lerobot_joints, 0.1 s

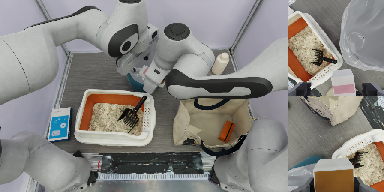R joints 13 -22 -24 -143 -14 132 -132, 315 -36 341, 14 12 -98, -81 58 -5, 34. L joints 21 -16 -11 -128 -3 116 -44, 351 44 399, 5 -4 -100, 75 -66 6, 66. Camera -123 15 956, 50 2 -86, -1 -100 -3
{"right_j1.pos": 13.4, "right_j2.pos": -22.1, "right_j3.pos": -23.6, "right_j4.pos": -143.0, "right_j5.pos": -14.0, "right_j6.pos": 132.5, "right_j7.pos": -132.5, "right_grip.pos": 44, "left_j1.pos": 20.9, "left_j2.pos": -16.1, "left_j3.pos": -11.2, "left_j4.pos": -128.5, "left_j5.pos": -3.3, "left_j6.pos": 116.1, "left_j7.pos": -44.4, "left_grip.pos": 84}

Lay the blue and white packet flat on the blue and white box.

{"right_j1.pos": 13.4, "right_j2.pos": -21.4, "right_j3.pos": -23.6, "right_j4.pos": -142.0, "right_j5.pos": -14.1, "right_j6.pos": 131.4, "right_j7.pos": -132.5, "right_grip.pos": 40, "left_j1.pos": 21.3, "left_j2.pos": -13.1, "left_j3.pos": -12.1, "left_j4.pos": -124.4, "left_j5.pos": -3.7, "left_j6.pos": 114.7, "left_j7.pos": -50.1, "left_grip.pos": 85}
